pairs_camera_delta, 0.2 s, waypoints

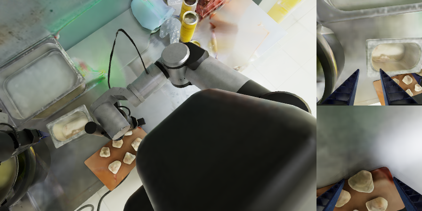R -137 111 765, 0 21 98, 94 -33 7, 103. L -439 123 622, 3 -1 100, 85 -52 -4, 45. Camera 784, 0 -21 -98

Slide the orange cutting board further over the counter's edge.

R: position x=+2 y=+2 z=+0 rotation rx=+0.0 ry=+0.0 rz=-0.1 grip=+1 | L: position x=+0 y=+0 z=+0 grip=-1
